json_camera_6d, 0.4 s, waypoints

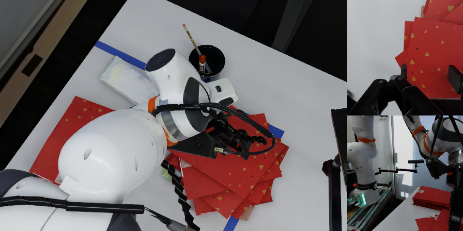R 148 90 1132, 51 59 63, -72 -11 68, 61. Camera 1251, 0 -40 -91
{"arm": {"position": [0.148, 0.090, 1.132], "rotation": [-0.470, 0.803, -0.366, -0.721, -0.111, 0.684], "gripper": 0.061}}

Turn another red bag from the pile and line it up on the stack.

{"arm": {"position": [0.220, 0.117, 1.142], "rotation": [-0.627, 0.711, -0.319, -0.656, -0.261, 0.708], "gripper": 0.061}}
